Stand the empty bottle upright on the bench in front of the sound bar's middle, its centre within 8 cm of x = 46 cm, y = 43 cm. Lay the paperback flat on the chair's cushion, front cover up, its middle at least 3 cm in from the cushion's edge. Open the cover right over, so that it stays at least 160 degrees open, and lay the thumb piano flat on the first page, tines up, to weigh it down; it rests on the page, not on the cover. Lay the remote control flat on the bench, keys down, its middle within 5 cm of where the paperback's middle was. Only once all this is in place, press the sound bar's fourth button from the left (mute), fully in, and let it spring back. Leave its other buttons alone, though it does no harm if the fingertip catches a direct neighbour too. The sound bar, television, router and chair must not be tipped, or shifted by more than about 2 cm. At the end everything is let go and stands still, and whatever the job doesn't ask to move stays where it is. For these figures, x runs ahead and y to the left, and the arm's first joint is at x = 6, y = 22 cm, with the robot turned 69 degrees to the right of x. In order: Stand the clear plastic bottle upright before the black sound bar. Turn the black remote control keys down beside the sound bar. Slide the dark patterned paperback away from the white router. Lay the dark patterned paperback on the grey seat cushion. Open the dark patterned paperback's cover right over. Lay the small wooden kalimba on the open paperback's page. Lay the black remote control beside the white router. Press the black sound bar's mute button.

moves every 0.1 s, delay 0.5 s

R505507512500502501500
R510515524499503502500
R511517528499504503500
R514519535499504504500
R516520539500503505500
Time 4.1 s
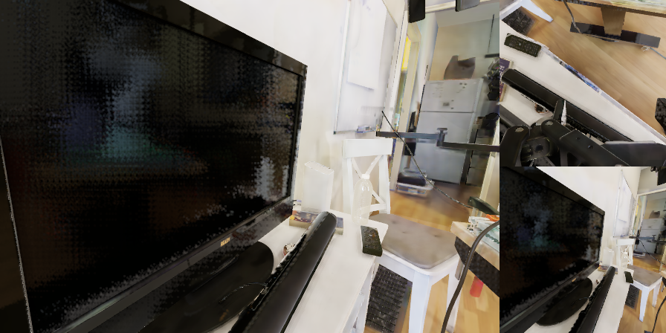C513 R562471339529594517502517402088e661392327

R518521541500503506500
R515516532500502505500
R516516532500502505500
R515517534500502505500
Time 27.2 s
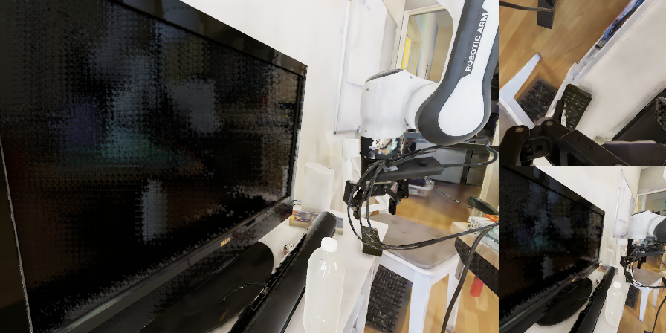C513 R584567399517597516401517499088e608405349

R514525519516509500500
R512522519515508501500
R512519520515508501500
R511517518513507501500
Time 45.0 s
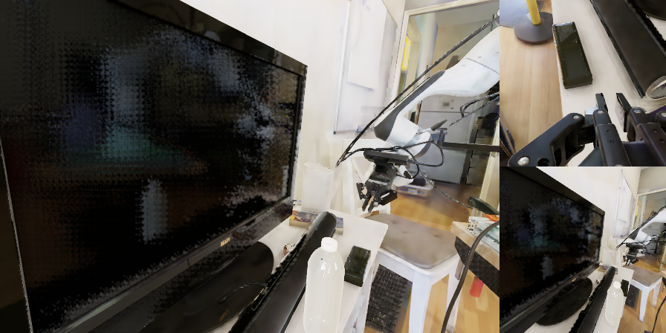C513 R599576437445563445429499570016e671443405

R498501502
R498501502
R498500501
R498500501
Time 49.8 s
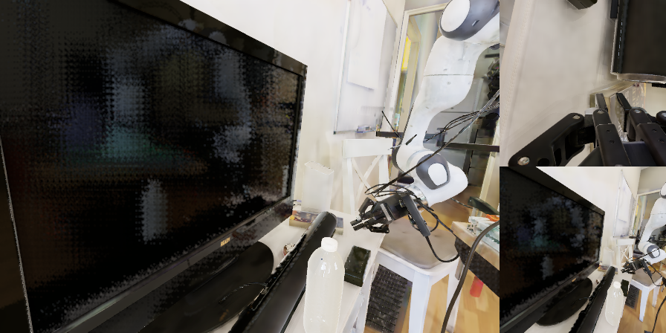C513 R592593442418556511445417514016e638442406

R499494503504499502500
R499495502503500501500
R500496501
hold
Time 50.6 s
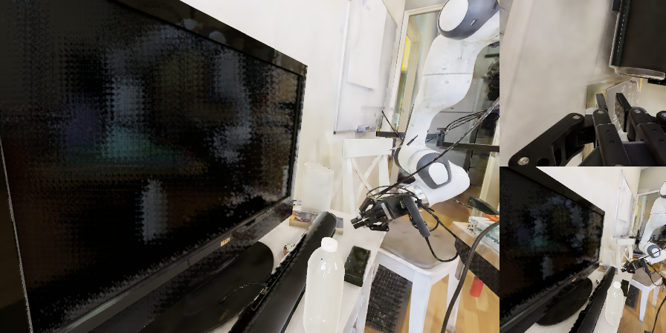C513 R592592444418555513446417509016e637441406

hold
R496507501501500504500
R492514501501500507500
R489516502501500508500
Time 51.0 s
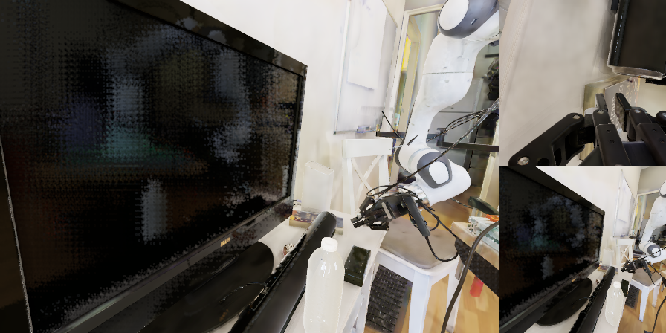C513 R592591443418555513446416509016e636441406

R489519505501500507500
R488517509501500507500
R487513511501500506500
R488510512501501506500
R488508511501501506500
R490506510501501507500
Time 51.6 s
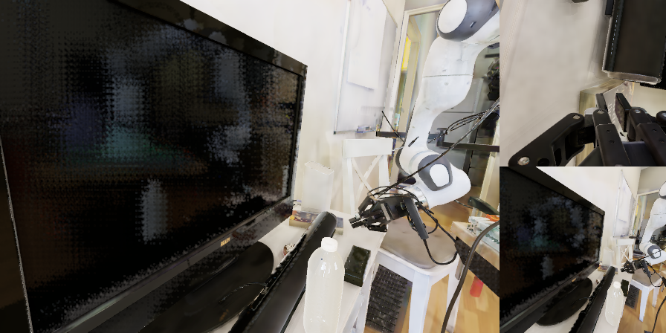C513 R590592442414550513451413508016e636443406

R492505509502501508500
R493504508502501508500
R494504508502501508500
R494504508501500508500
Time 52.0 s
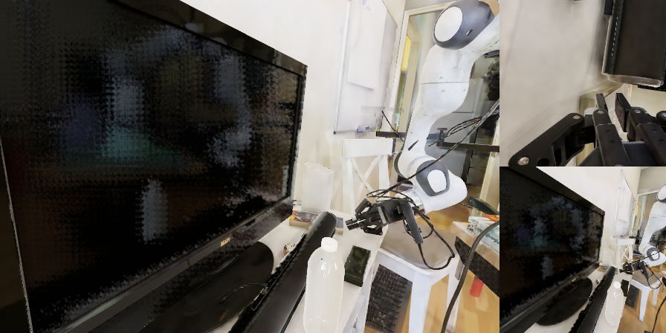C513 R586593444412545513455411507016e637447408

R494504508501500508500
R493503507501500507500
R493503506501499506500
R493502505500499505500
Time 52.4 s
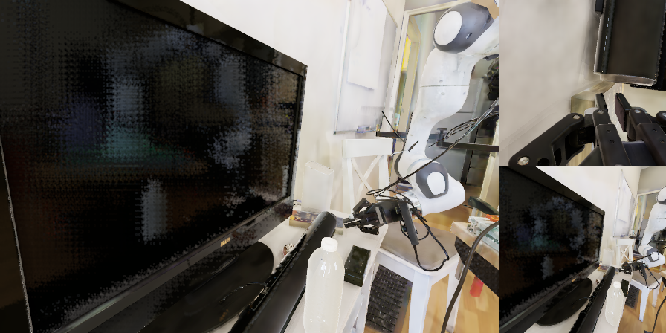C513 R585592444410540515460408506016e638449409

R493502505500499505500
R495502503500499503500
R497503503
R500504502499499501500
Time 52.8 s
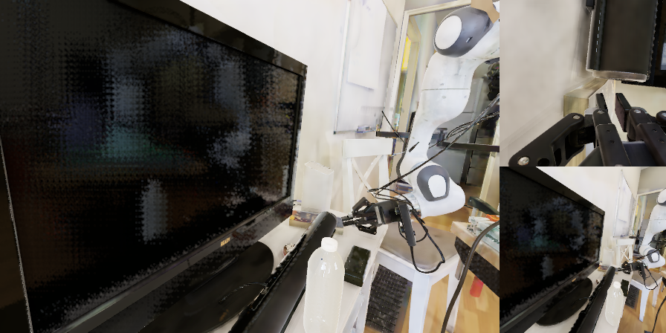C513 R584591446408535516465406506016e639450409

R502504501499499499500
R503507501499499497500
R504510501498498494500
R504511501498498494500
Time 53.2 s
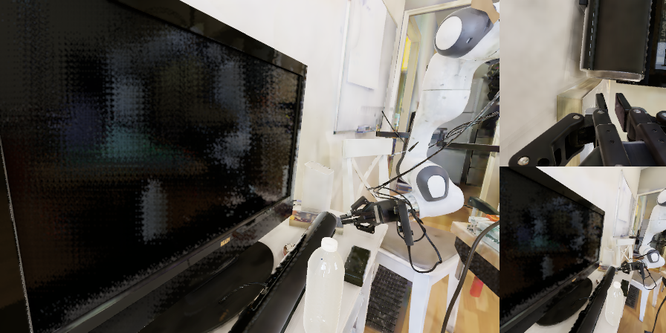C513 R583590446407534516467406505016e640451409

R503512502498498492500
R502513502497498491500
R501513502497498491500
R499510502497498493500
R499508502497499495500
R500508501497499496500
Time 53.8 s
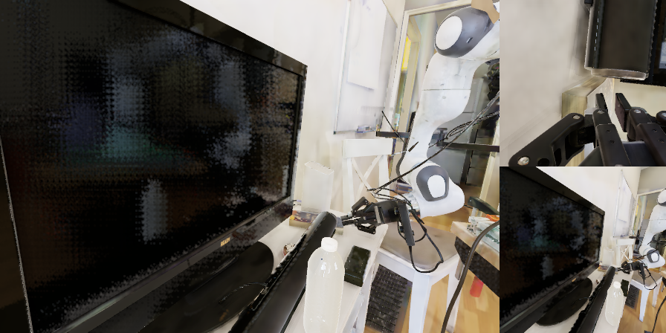C513 R584591446408536516464407505016e639450409

R500508501497499496500
R501508501497499496500
R501508500497499496500
R501508500498499497500
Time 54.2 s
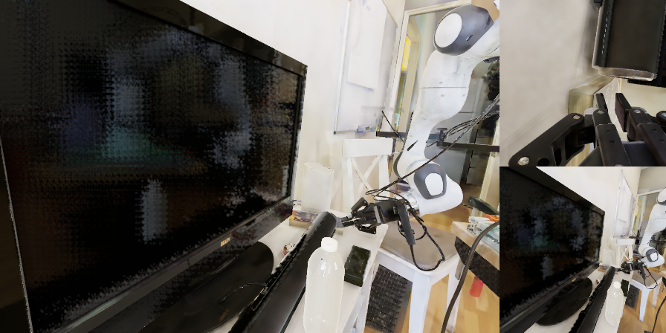C513 R584592447410541515460409504016e638449409

R501508500498500498500
R501508500
R501508500
R501508500
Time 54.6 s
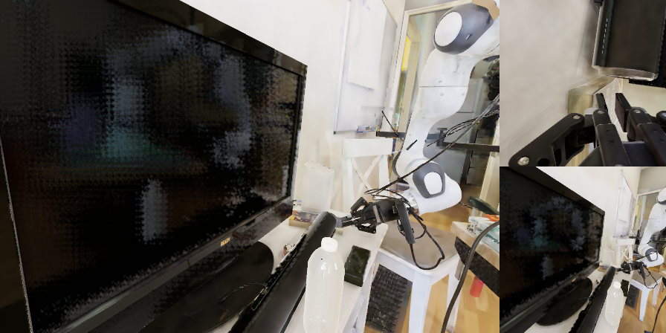C513 R584592447410542514458409505016e638449409

R501508500
R501508500
R505506498
R508504497
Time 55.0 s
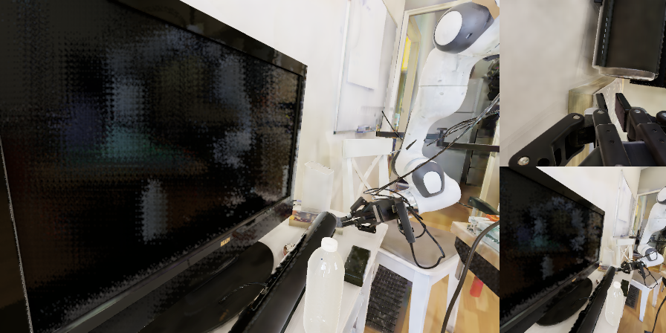C513 R584592447411542514458409506016e638449409

R508504496
R511505495500500500500
R513507494
R513507494
R512509494500500502500
R511512494
R510514494
R506511496501500503500
R502506499502499504500
R500501502503499504500
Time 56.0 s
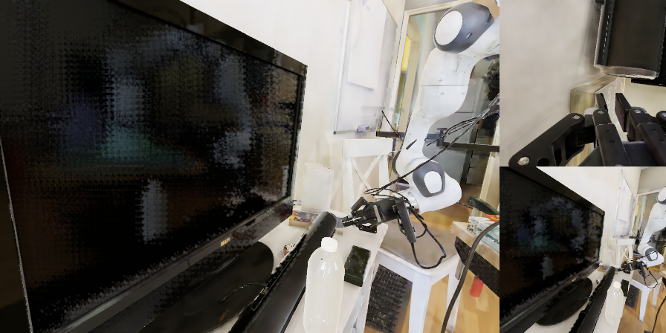C513 R585592447411543514458410506016e638449409

R499499503503499504500
R499497503503499504500
R499497502503499504500
R499497502502499504500
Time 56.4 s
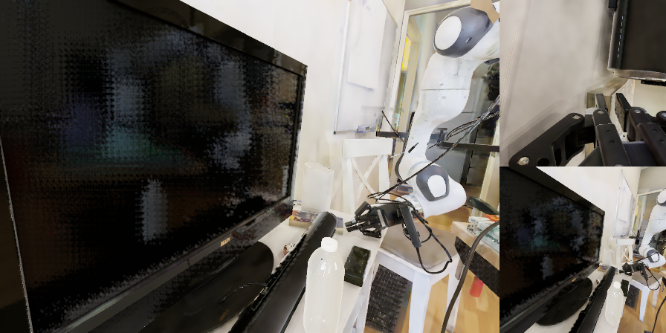C513 R588597444411544514457410509016e639451409

R499498501502500503500
hold
R498499500
R497499500
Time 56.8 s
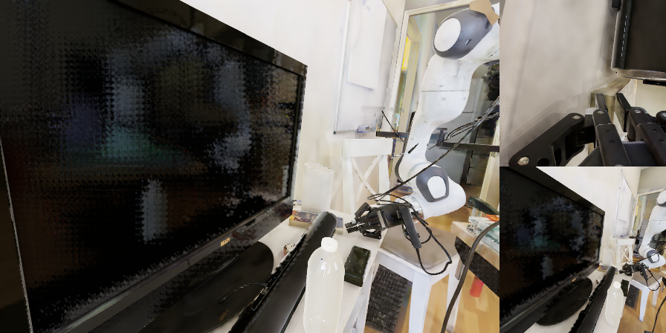C513 R588597445411543514457410508016e639452410

R498499500
hold
hold
hold
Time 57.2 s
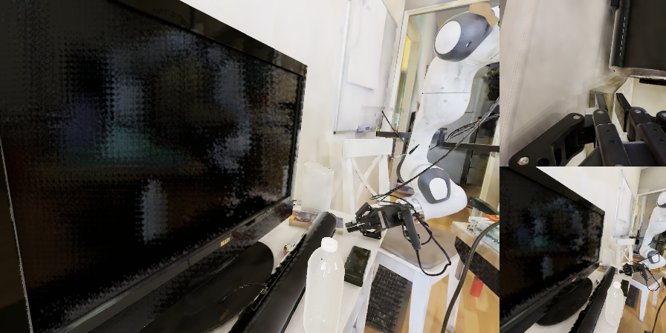C513 R588597445410541514459409506016e640453410

hold
R498499501
R495499502
R493499503
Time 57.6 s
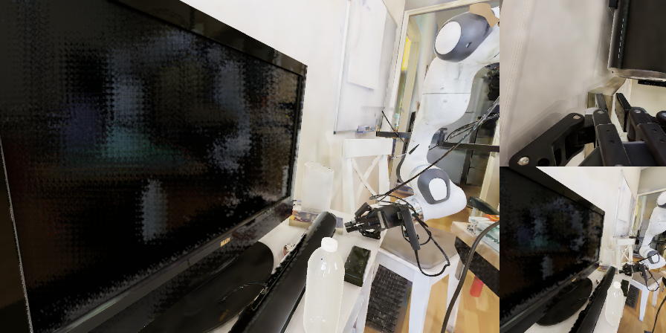C513 R587596445410540514460409506016e640453410

R491499504
R491499505
R492499505
R493498504
R493498504499501499500
R492496505
R492495505
R492494505
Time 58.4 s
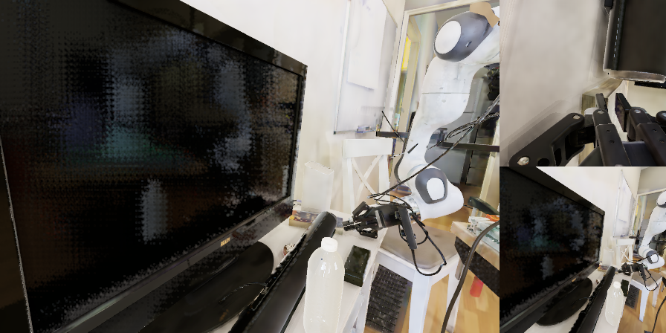C513 R585595446409539514461408505016e640453410

R492493505
R492492505499501499500
R492492504
R492491504498501500500
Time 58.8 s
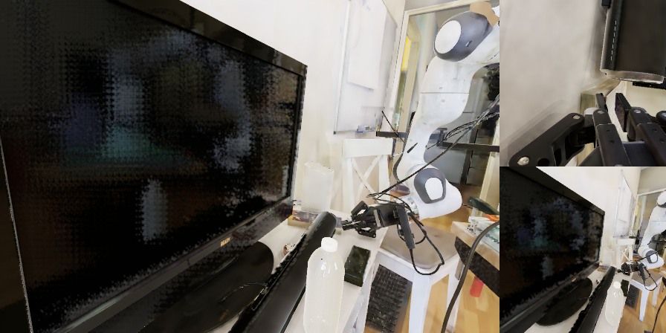C513 R584595446409539514462408505016e640453410

R492491504
R492490504
R492489504498502500500
R493490504
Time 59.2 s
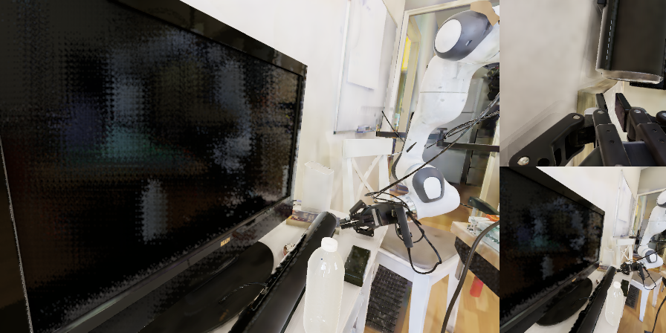C513 R583594446409538514462408504016e640453410

R495492503
R496493502
R497494502
R497494502
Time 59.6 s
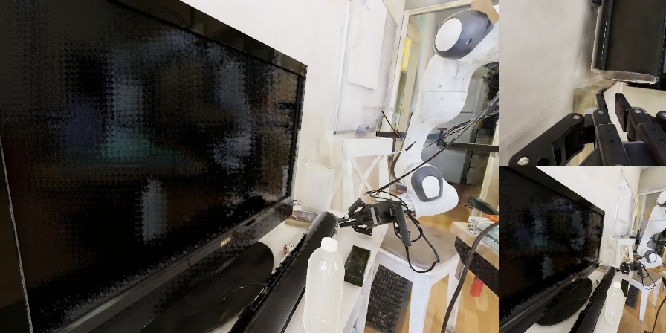C513 R581593447408537514463407504016e640452410

R497494502
R497494501
R498496499
R500498497
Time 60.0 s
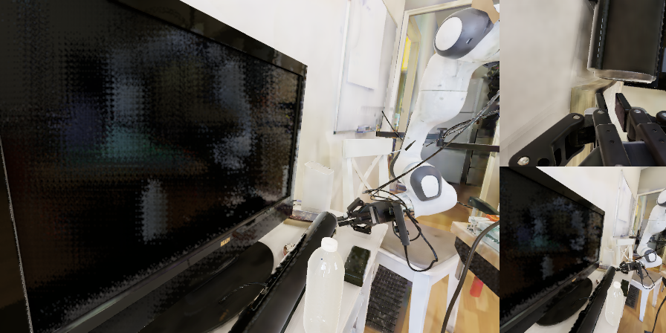C513 R581592447408537514463407504016e639452410

R502501496
R504503497
R505504498
R504503500
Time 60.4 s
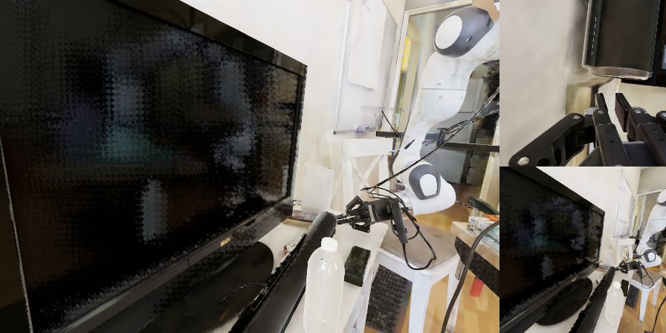C513 R579590449408537515464407506016e639451409

R502502500
hold
hold
hold
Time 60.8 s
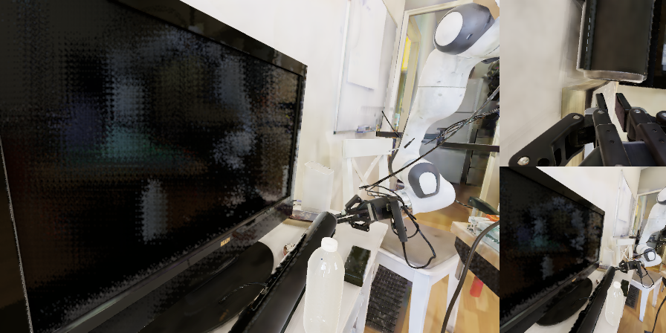C513 R579590448408537515463407507016e638450409

R501502500498501500500
R503503500495503500500
R504505499493504500500
R504506499493505500500
R502508500495504500500
R501509500496502499500
R499511500
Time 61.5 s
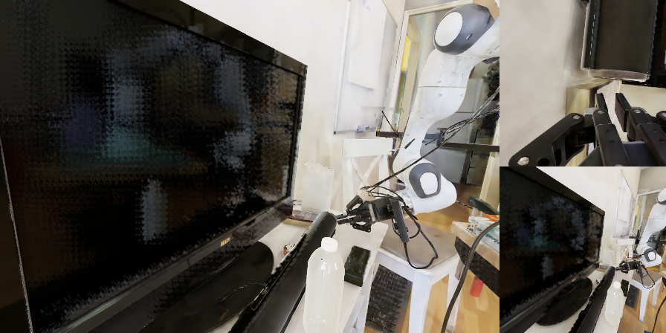C513 R580591448409539515462408509016e638450409

R498510500
R498508501
R498508502
R499507502
